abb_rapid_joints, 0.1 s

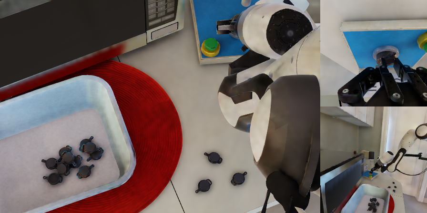R joints -29 68 3 -84 -34 193 20, 749 -282 61, 61 -15 -78, 24 97 1, 22. Camera 162 90 954, 45 -14 -88, -31 -95 0
MoveAbsJ [-28.9,68.1,3.0,-84.0,-34.1,192.9,19.9], vmax, fine, tool0;
g_MoveTo 21.6;

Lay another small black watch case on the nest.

MoveAbsJ [-30.5,69.3,5.2,-80.5,-35.5,191.0,18.3], vmax, fine, tool0;
g_MoveTo 11.3;
